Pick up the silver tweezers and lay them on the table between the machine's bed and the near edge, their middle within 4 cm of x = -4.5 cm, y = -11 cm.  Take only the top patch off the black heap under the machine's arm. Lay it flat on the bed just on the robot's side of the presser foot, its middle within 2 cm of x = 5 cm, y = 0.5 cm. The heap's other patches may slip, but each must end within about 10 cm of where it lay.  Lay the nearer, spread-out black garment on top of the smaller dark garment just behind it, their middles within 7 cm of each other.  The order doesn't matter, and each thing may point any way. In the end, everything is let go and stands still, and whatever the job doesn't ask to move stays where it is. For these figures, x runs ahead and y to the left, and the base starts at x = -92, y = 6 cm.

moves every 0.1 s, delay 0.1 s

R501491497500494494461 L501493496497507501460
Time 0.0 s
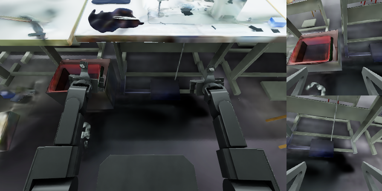C561 R576635348508555583599486500100e583609230 L435631349489554584599517503099e431608231

R502484493500488488461 L501486493495514501460
R507474493502486484475 L493476492497517504460
R506476490501486484500 L492474491497516505466
R502477490501486485500 L497477489496516504482
R501477490501486485500 L501477490496517503494
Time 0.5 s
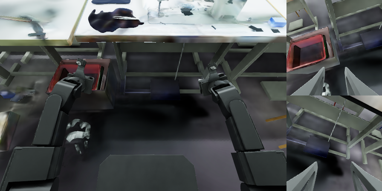C561 R577627346503554584593469517059e592605229 L436627345505562578596518479036e420604231

R502477490501486485500 L498476492496517503500
R503477490501486485500 L496475494497517504500
R503477490501486485500 L497471497498517504500
R502477490501485484500 L498471496497517503500
R502477490501485484500 L498473496497517504500
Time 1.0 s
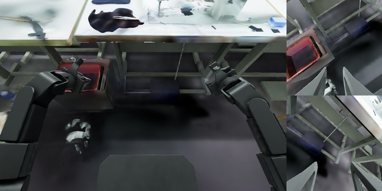C561 R579616341495553584573445540059e609596228 L437619338528572563582516444030e404594233

R502476491501486485500 L497475496497517504500
R502475492501486485500 L497477495496516503500
R501475492501486485500 L495479496495516503500
R502473494502486485500 L494481495495516503500
R502473494502485484500 L492482496495515504500
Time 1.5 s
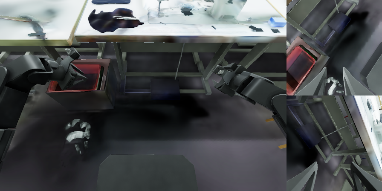C561 R580607336488557581545430555059e623584229 L440608333544579544558513419030e392582241

R502474493502485484500 L493482495494515504500
R502473493502486485500 L494482496494515504500
R502474492502486485500 L493482496495515504500
R501475493502485485500 L493483495494515503500
R502475492502485485500 L494483495494515503500e484455524
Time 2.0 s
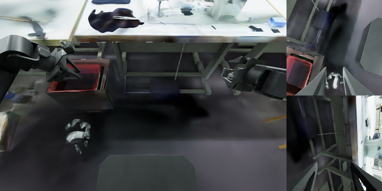C561 R582597333484559579515423562059e633570232 L440600328549584522532507405030e385570250

R502475493502486485500 L493483496494515504500e486451525
R501484495501492490500 L490488499496508504500
R499492499501497497500 L492496505
R497500498 L497502501
R498501499 L497500501
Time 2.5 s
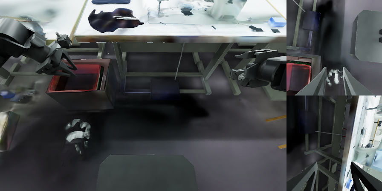C561 R583588330481561577490421561059e639559234 L439594325549587506511500401030e381555259

R499501499 L497500501
R498501499 L497500501
L497500501
L498500501
hold
B505500498
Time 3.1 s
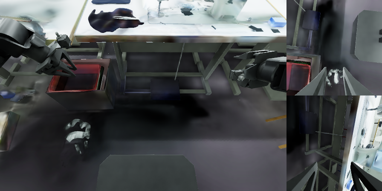C561 R583589330480562576489421561059e639559234 L439594325549587506512500401030e381555259

B510499497
B515499496
B519499496
B520499496
B520498496
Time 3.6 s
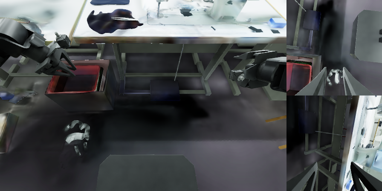C560 R582587332481562576489421561059e638558236 L437593328549587506512500401030e379553262

B520498496
B520498496
B520498496
B520498496
B520498496
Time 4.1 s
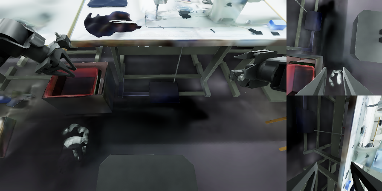C560 R581585331481562576489421561059e637556235 L437591327549587506512500401030e379551261

B520498496
B520498495
B520498495
B520498496
B520498496
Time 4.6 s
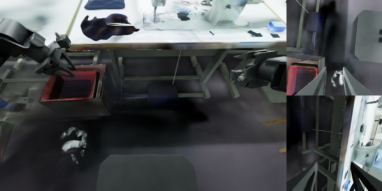C561 R581588331481562576489421561059e638558235 L437593327549587506512500401030e379554260

B520498496
B520498496
B521498496
B521498495
B521498495
